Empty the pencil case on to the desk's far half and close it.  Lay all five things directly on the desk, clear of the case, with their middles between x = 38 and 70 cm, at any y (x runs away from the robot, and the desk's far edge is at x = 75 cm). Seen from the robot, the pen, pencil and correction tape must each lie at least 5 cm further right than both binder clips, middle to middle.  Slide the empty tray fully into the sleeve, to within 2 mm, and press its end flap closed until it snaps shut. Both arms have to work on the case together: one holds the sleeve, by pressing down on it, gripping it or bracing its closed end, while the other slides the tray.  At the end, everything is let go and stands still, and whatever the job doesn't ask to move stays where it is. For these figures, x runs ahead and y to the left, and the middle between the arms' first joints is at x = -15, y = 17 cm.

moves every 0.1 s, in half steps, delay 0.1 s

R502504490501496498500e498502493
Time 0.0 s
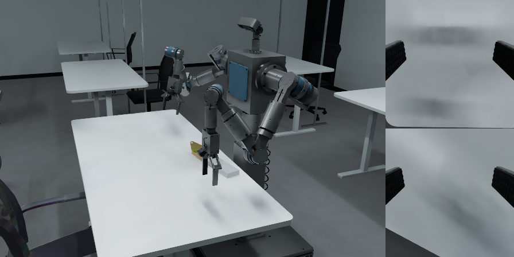C521 R468680789483598489415491552092e490656838 L523691593500600499463501593092e571660592

R511514464500488496500e495510474 L496498500
R524524424496478492500e492518448 L496498500
R540532389496466488500e489522421
R556536363499456487500e489522398
R573536346500450487500e492520379
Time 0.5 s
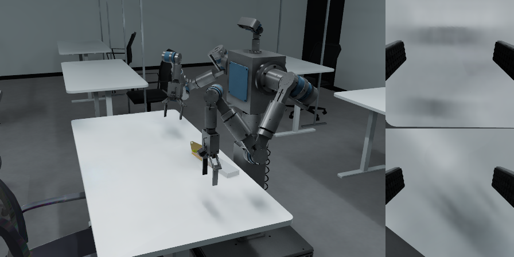C521 R479688762497599484403501525092e489659821 L523691593500600499463501593092e571660592

R590534339500444489500e501516368
R605532341500442494500e510510365
R614528351503442497500e518502366
R618524369506442502500e525494371
R614522389505446504500e531490383
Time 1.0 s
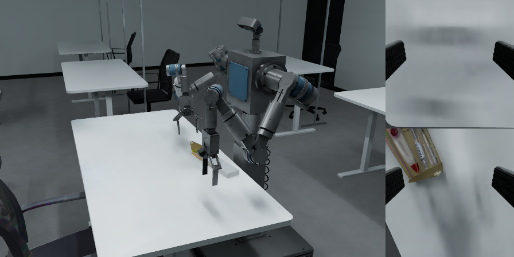C521 R507695723508599489404505473092e492660789 L523691593500600499463501593092e571660592

R604520411504452506500e535488402
R585516432504460508500e533486418
R565512452504470508500e527488440
R538508474502484505500e517492466
R514504492501494503500e506498489
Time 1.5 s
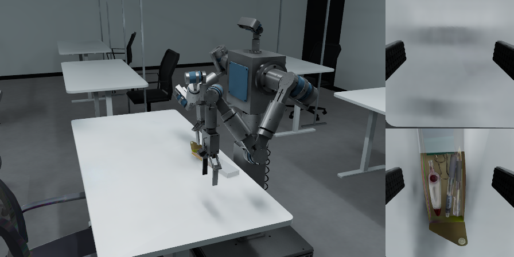C521 R525698710505600494415501448092e498658771 L523691593500600499463501593092e571660593

hold
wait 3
L503506510501506498500e500504504
L506524541500520494500e497512518
L514542582500538487500e494522538
L526556619503554482500e492532557
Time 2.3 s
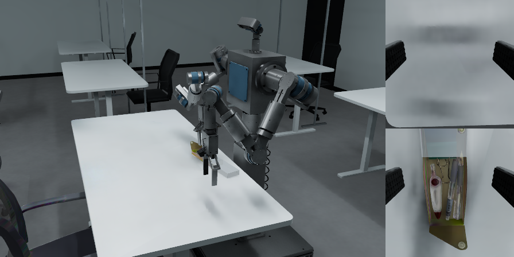C521 R525698710505600494415501447092e499657770 L524696602504600499477502597092e570663598

L537562646503568480500e492536572
L552560663505576481500e494540583
L562552671509582482500e497538593
L568540671510582485500e499534598
L570526661511578489500e502528597
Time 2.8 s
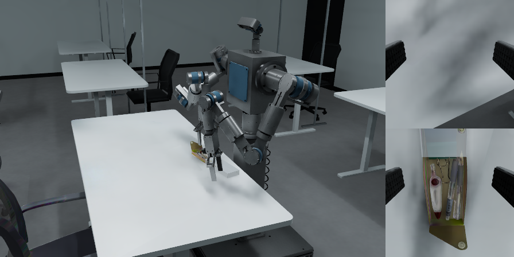C521 R525698710505600494415501447092e499657770 L538710643519598496547495588092e569671617

L568514643512570492500e507520590
L560504619510558495500e508514576
L548500589509546499500e508510559
L528498551506528500500e506506534
L510498519503508499500e501502513
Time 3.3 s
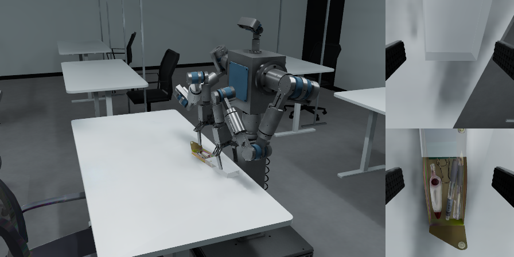C521 R525698710505600494415501447092e499657770 L551711670520598494582486556092e570675635

hold
hold
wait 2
R499502504500500500495 L500504500499502502500
R495506509500500500495 L500506500
R490510515502500501480 L500510500496502505500
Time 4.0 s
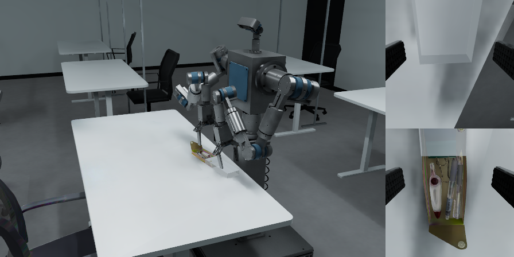C521 R524699711505600494415501448086e498658772 L551712670519598493583488555092e571676636

R488514521502500501483 L500512500495502507500e494496476
R490514522502500501490 L500512500498502506500e509506499
R490514522504500501484 L498512499498502506500e530516528
R488514521504500501484e507514515 L500512500496500505500
R488514521502500501489e508516518 L502512501496500505500
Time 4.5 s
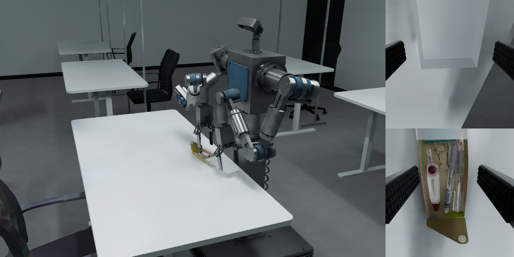C521 R521702716504600496415501447055e497660776 L550715670513599490584494553092e576678640

R493508512 L502508501
R492508514502500501484 L501508503499498504500
R491512518501500503484 L500510500497500503500
R490516522501500503490 L502512501497500503500
R487514523502500501484 L500510500
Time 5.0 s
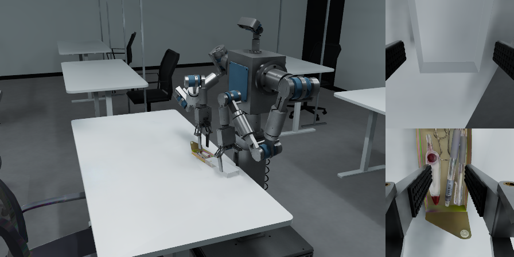C521 R518705721502600497415500447035e498663780 L551717670511599488585497553092e584681649

R488514521504500501484 L502508501499500504500
R490512520504500501490 L500506500e525504524
R493508512 L501504503
R493508512500500500486
R492510514502500501486
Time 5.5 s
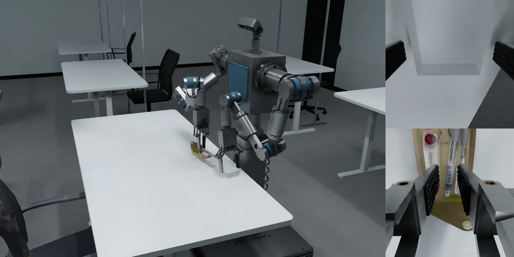C521 R516708725501600499415501447010e497664785 L551719670509599487585499552092e589682652

R492510514502500501493
R493508512
R494506511
R495504507e507506505
R498506506502500501496e507508503 L500500500500500500473
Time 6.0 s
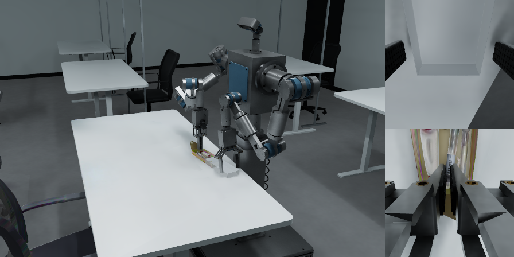C521 R514710728501600500415501447002e496665788 L551719670509599487585499552088e589682652

R498508506 L500500500500500500473
R496508505 L500500500500500500482
R496508505 L500500500500500500493
R498506506 L500500500500500500493
R499506504 L500500500500500500493
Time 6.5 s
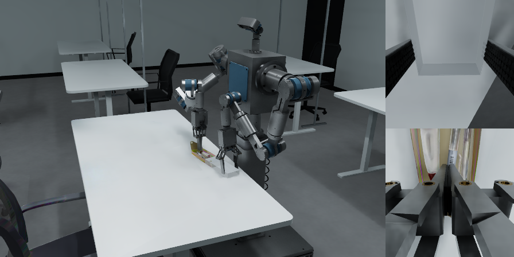C521 R514712729501600501415501447000e497666789 L551718670509599487585499552073e589682653

R497506503
R499504504 Le507500509
R499504504 Le507500509
R499504502
R499504502
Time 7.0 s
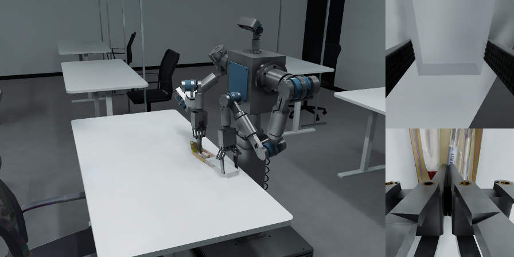C521 R513713730501600501415501447000e497667791 L551718670509599487585499552073e589682653

R497504501
R497504503
R499504504
R499504502
R499504502
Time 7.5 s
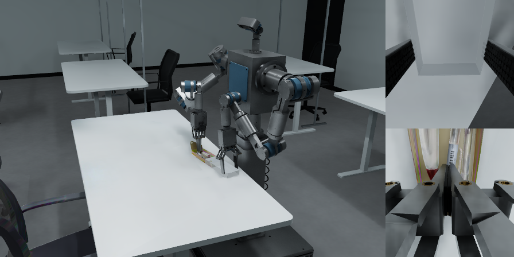C521 R513714731501600501415501447000e497667792 L551718670509599487585499552073e589682653

R499504504
R499504504
hold
hold
hold
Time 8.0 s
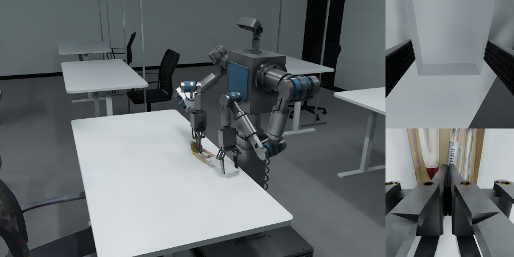C521 R512714731501600501415501447000e497667794 L551718670509599487585499552073e589682653

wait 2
R497500503
R495500509
R492500514
R491500518
R493500512
R493500512
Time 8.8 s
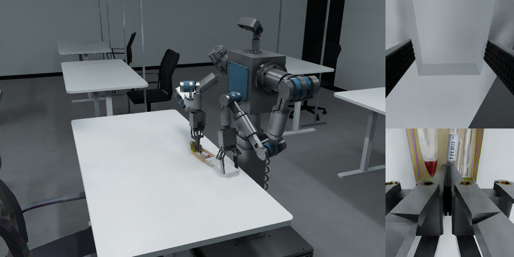C521 R510715734500600501415501447000e496667796 L551718670509599487585499552073e589682653

R492500514
R492500514
R496500509
R495498507
R495498509
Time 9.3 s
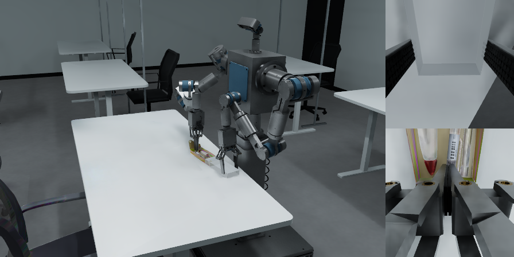C521 R509715737500600500415501447000e496667799 L551718670509599487585499552073e589682653

R497500507
R504500501
R508500496
R508500495
R508500496
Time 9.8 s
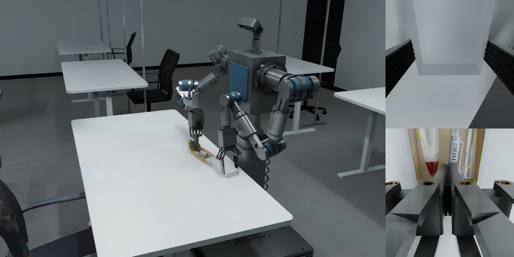C521 R510714737501600500415501447000e496668799 L551718670509599487585499552073e589682653

R508500496
R508500496
R506500496
R505500498
R504500500
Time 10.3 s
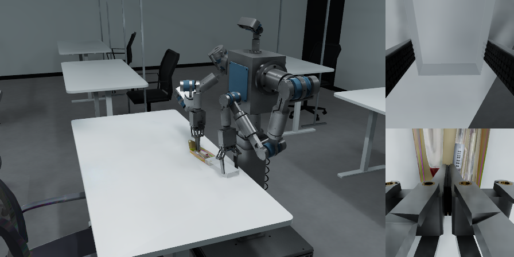C521 R511714736501600500415501447000e496668798 L551718670509599487585499552073e589682653

R504500500
R505500498
R503500497
R505500498
R505500498
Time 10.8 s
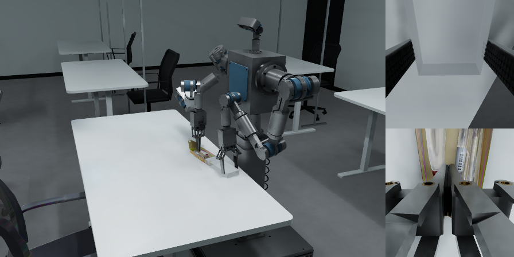C521 R512714736501600500415501447000e497668797 L551718670509599487585499552073e589682653

R505500498
R505500498
R503500497
R503500499
hold
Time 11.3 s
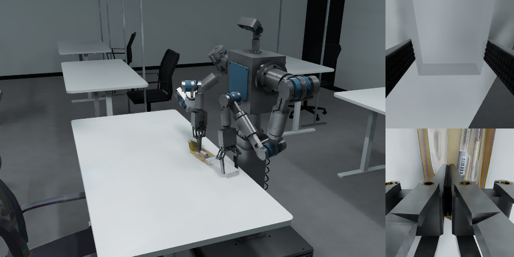C521 R513714735501600500415501447000e497668796 L551718670509599487585499552073e589682653

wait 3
R502504501
R502506501
R502506501
R502508501
R502504501
hold
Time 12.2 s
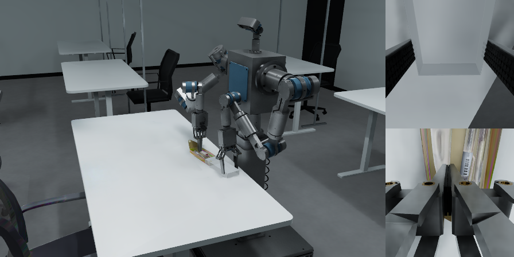C521 R514716736501600501415501447000e498669797 L551718670509599487585499552073e589682653

R502500501500504500500
R504500501500506500500
R507500505500512500500
R511502506500518500500
R511502506500514500500
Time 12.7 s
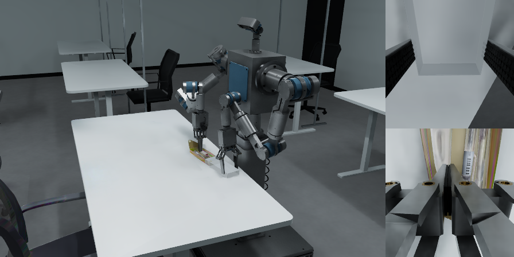C521 R515716736500600500410500456000e499670797 L551718670509599487585499552073e589682653

R507500505500510500500e497498501
Re493496502
hold
R502494501
R500486500
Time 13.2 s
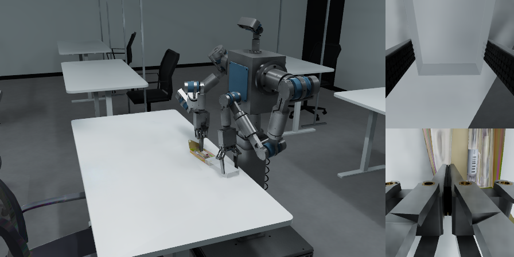C521 R516716737500600500409501458000e499670797 L551718670509599487585499552073e589682653

R495490496
R490498492500498500500
R483500487
R480500484500498500500
R482500485
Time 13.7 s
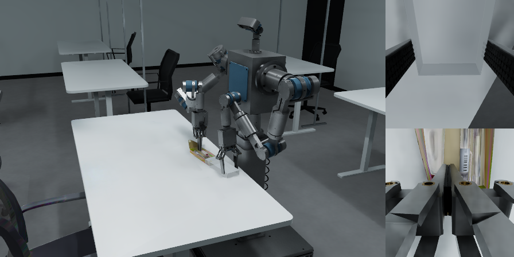C521 R513715735501600501410501457000e498669796 L551718670509599487585499552073e589682653

R485500488500498500500
R485500488
R492502493
R499506497
R500508500
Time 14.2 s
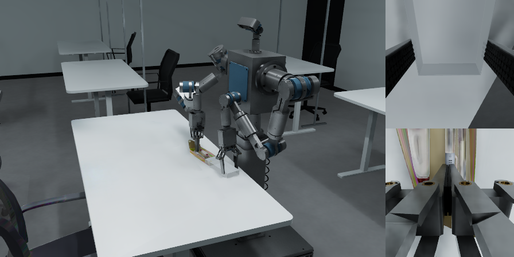C521 R510715733501600501411501455000e496667795 L551718670509599487585499552073e589682653

R500506500
hold
hold
R496500499500494500500
R493500495500490500500
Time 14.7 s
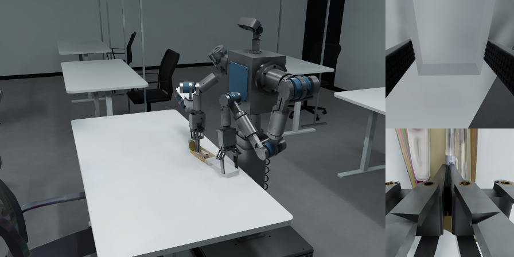C521 R511716732501600501412501453000e496667795 L551718670509599487585499552073e589682653

R491500495500490500500
R491500495500490500500
R498500499500498500500
R506500502500508500500
R509500505500514500500e520514499
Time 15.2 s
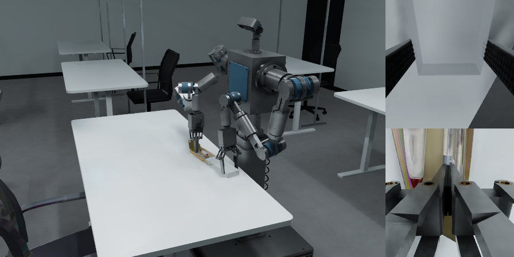C521 R509716731501600500413501451000e496667795 L551718670509599487585499552073e589682653

R512502509500516500500e522518500
R512502507500514500500
R511500506500510500500
R511500506500512500500
R505502504500508500500
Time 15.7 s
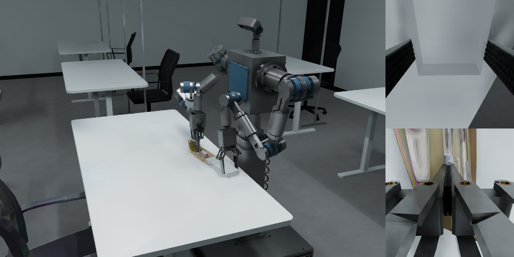C521 R511716733500600500408500461000e499669795 L551718670509599487585499552073e589682653

R502502501
R502494501
R502486501
R497488501500500500514
R495494502500498500509
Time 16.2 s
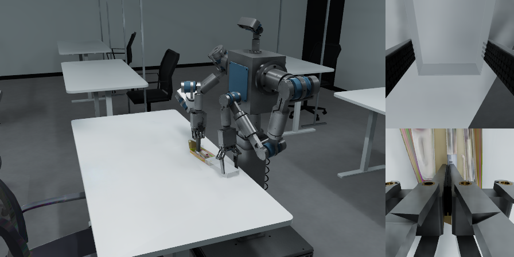C521 R512715734501600500408501462001e499669795 L551718670509599487585499552073e589682653

R494498504500498500508
R497498503
R497498503500500500509e487492506
R497498503500498500509e486490508
R496498505500498500507
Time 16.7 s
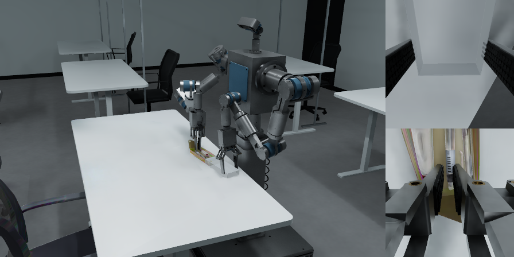C521 R511714735501600501408501460016e497668796 L551718670509599487585499552073e589682653

R497498503
R497498503
hold
R500502500
R500504500
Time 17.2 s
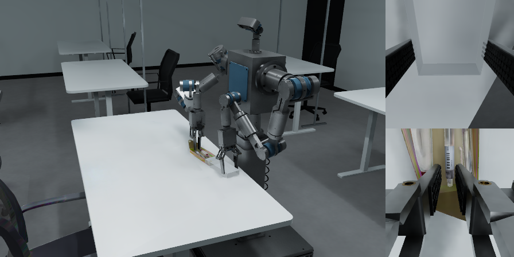C521 R510714735501600501408501460016e497668796 L551718670509599487585499552073e589682653

R500504500
R500504500
R500506500
R500506500
R500504500
hold
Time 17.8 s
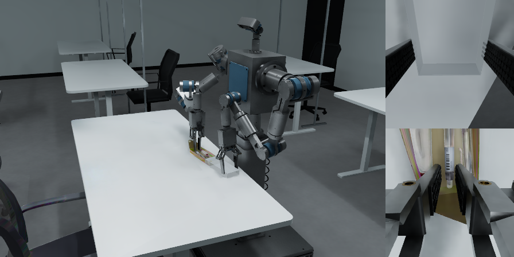C521 R510715735501600500409501459016e497668797 L551718670509599487585499552073e589682653

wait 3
R500502500500498500500
R498502499500496500500
R498504499
R500506500
hold
